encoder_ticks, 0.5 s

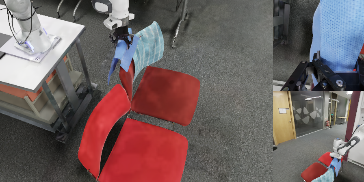R joints 41 19 -29 -130 10 147 81, 529 89 838, 2 -6 -100, 97 24 1, 61. Camera 938 -782 1705, -21 56 -80, 94 35 0
2513,2269,1715,563,2166,3725,2968,61

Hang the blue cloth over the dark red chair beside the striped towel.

2486,2304,1745,579,2207,3753,2929,24
